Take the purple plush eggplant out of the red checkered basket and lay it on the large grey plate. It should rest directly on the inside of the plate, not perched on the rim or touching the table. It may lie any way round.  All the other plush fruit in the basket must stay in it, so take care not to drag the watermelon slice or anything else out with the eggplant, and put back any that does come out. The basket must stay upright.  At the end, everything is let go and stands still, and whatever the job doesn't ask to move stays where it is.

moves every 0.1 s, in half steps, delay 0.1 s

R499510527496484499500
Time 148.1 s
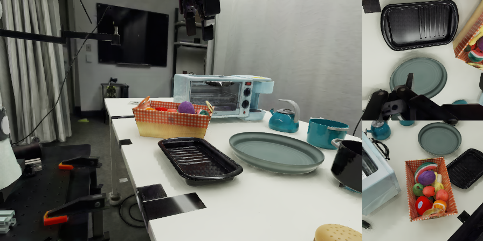C516 R509491373518595526469480593088e384401330

R497518554493468499500
R496534603484442499500
R499546637480424497500
R505554657477412497500
R512562661475406497500
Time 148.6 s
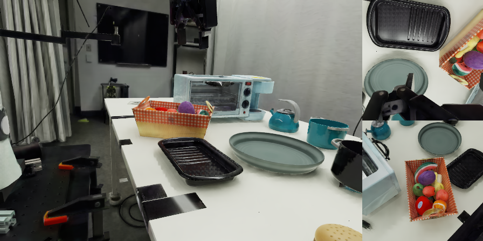C516 R506496387511596524444486581088e391400332

R518568658473404496500
R522572657473404496500
R523580655473402496500
R523584653476402496500
R526588633477412497500
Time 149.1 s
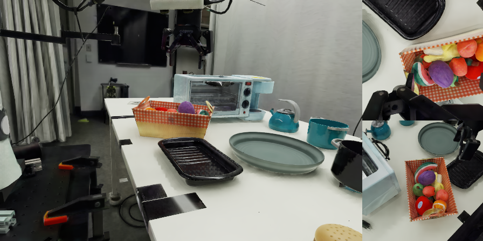C516 R503509416501599512406497535088e411398346

R526590613480420497500
R527580578484436496500
R526568551489448497500
R523540528494468497500
R520514514497482497500
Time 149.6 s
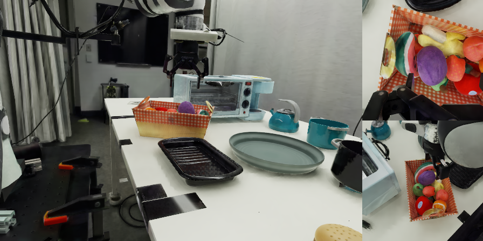C516 R504526433498600501400498492088e426402362

R516496510499490496500
R514488508500494497500
R510488507500494497500
R509492506
R506494503
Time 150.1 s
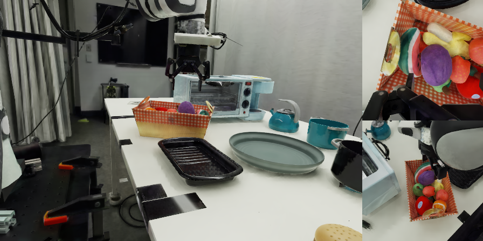C516 R506527434499600500401499487088e428404364

R503496503
hold
hold
hold
hold
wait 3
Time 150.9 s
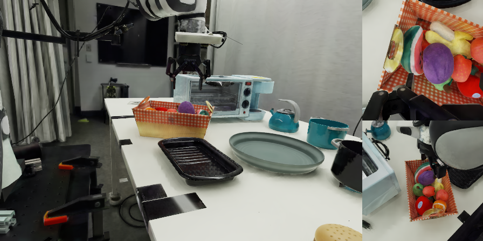C516 R506526434500600500401500486088e428404365

hold
R501520504500502500486
R503538511500502500486
R504562513501502499489
R507580516
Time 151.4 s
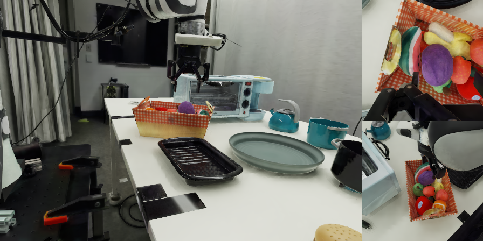C516 R506530434499600499401499485074e430405366

R507580513
R504576510
R504558507
R501540507
R501524507
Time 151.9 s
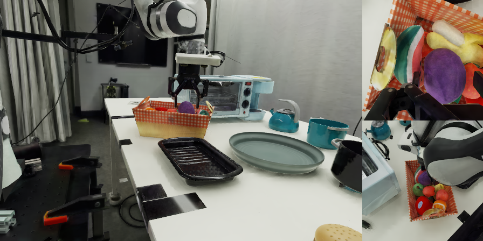C516 R507543435498600498401498485075e435408371

R500514506
R500508506
R500506506
R500506506503502497460
R499504504503502497460
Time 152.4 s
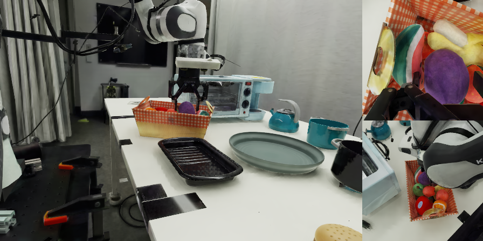C516 R507544435499600498401498485072e436409372

R499504504503502497460
R499504504503502497460
R499504501503502497460
R497502500501502499460
R496502499500502500460
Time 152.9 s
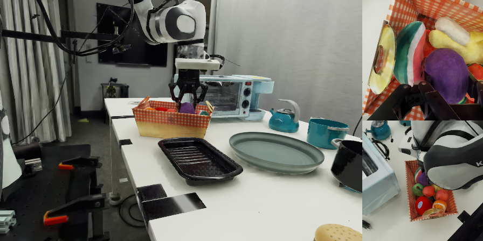C516 R507545436500600500401500485048e436409372

R497500497500502500460
hold
hold
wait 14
R500468500
R501440499
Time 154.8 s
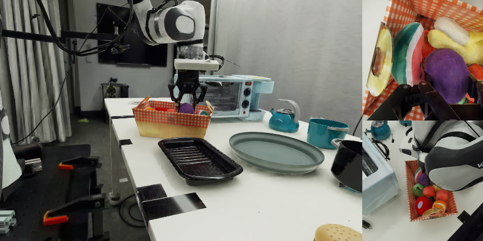C516 R507545436500600500401500486048e435408371

R506394494
R511358489
R523356483
R532370476
R524420482
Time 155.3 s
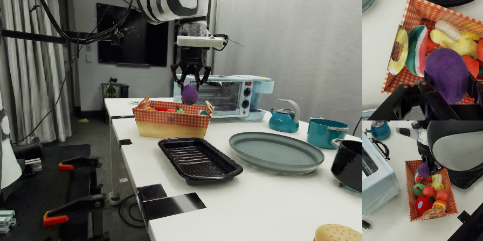C516 R509526434501600500401501487048e430404365

R517462489
R508492497499496504490
R506504503497494506490
R504506504499494504490
R506504506499494504490
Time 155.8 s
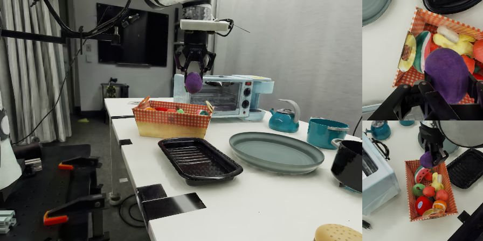C516 R511518432502600501401502488048e427402362

R507504507
R507504507
R507504507
R503502508
R499500507
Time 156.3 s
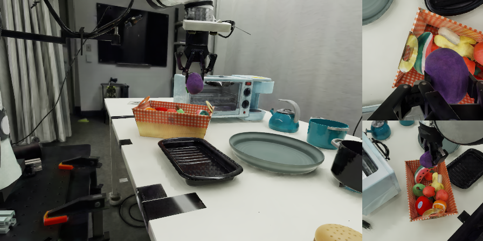C516 R512519432500600499401500486048e428403363

R494498506
R494498503
R497498500
hold
hold
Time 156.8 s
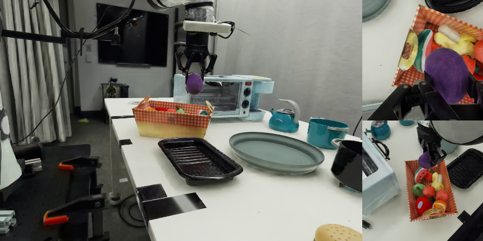C516 R512519433500600500401500486048e429403363

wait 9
R521494482
R545490466
R587486437
R618486417
R641496406
R651510407
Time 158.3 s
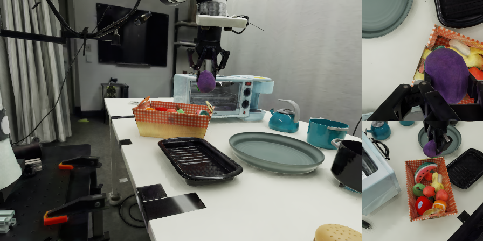C516 R523515423501600501401501486048e431404362

R654534413
R654550419
R648574424
R645592427
R631620439
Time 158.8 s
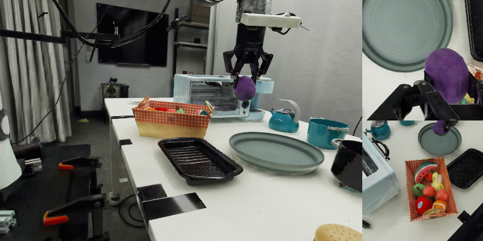C516 R549519403501600501401501486048e444410363

R620640447
R597648467
R579648480
R557626494
R542604503
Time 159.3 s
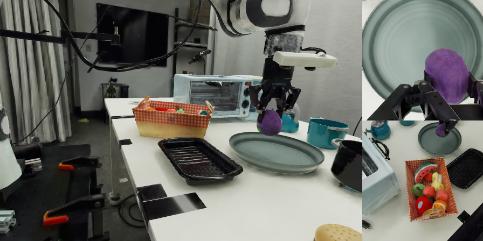C516 R564542393498600499401498486048e460423366

R531574508
R525554508
R521534507
R518522507
R517518506
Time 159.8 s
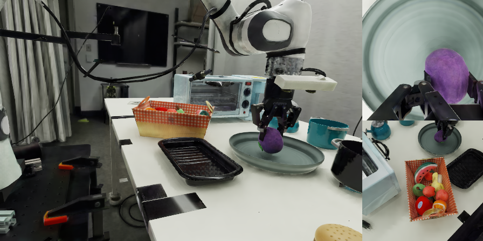C516 R566552393499600499401498485048e465430368

R517516506
R516518504
R514518506
R511518503
R510514501
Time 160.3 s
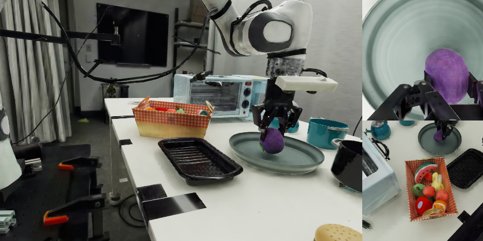C516 R567553393500600500401499486048e466430368

R507508501
R503502503
hold
hold
hold
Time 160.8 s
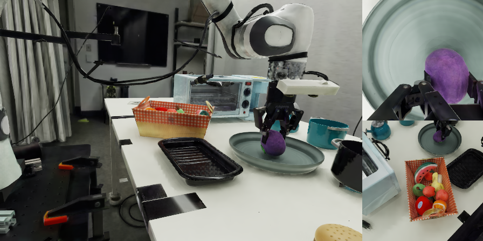C516 R569554394500600500401500486048e467431368

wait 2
R499500499500500500540
R499498499500500500540
R499498499500500500540
R499496499500500500533
R499490499500500500524
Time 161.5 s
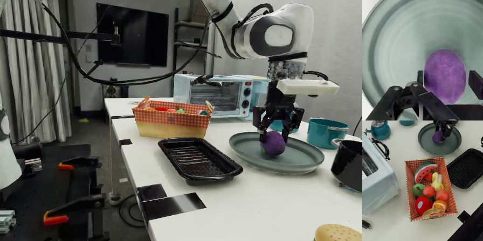C516 R569554394500600500401500486074e467431368

R499484499500500500515
R499460499500500500506
R496436499
R494400497
R489370494
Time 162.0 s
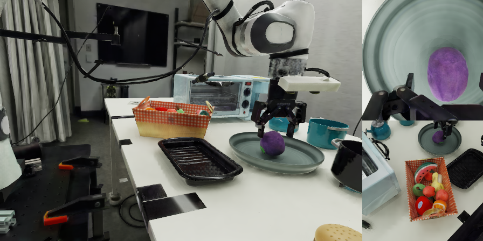C516 R570551394501600501401501486088e466430367

R484370493
R482382487
R482422485494502506500
R483458480493502504500
R486482480493502504500
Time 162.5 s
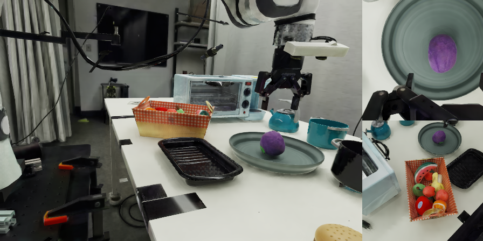C516 R570531396501600503401502485088e461423365

R487494482493502504500
R487494482493502504500
R487494482493502504500
R490492484493502501500
R494492492
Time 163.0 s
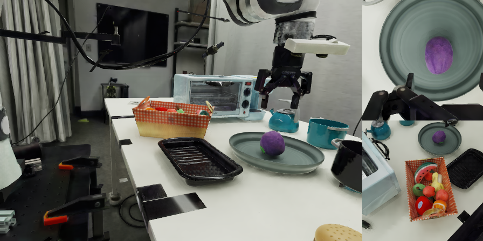C516 R569532394500600501401500485088e461423365

R494490497
R494492500
R496494501
hold
hold
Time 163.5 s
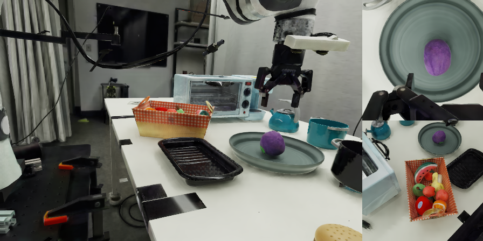C516 R569530394500600500401500486088e460422365

R497504497
R499504499
hold
hold
hold
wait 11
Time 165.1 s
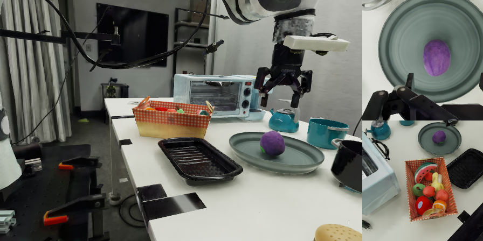C516 R568530393500600500401500486088e460422365

done
